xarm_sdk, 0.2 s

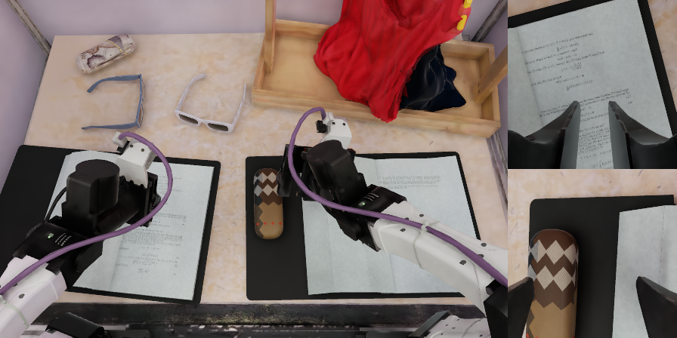R 326 -92 92, 71 26 -65, 7 -95 -31, 87. L 274 206 124, 70 -26 -66, -35 -94 0, 25. Camera 3 -17 841, 41 3 -91, 1 -100 -3
right.set_servo_cartesian([325.9, -91.7, 91.9, -154.8, -43.6, -13.8])
right.set_gripper_position(847)
left.set_servo_cartesian([274.4, 205.7, 123.6, -179.6, -48.8, -20.9])
left.set_gripper_position(239)

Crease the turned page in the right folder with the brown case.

right.set_servo_cartesian([314.4, -54.0, 78.6, -168.1, -52.0, -8.4])
right.set_gripper_position(850)
left.set_servo_cartesian([274.4, 205.7, 123.7, -179.6, -48.9, -20.9])
left.set_gripper_position(237)
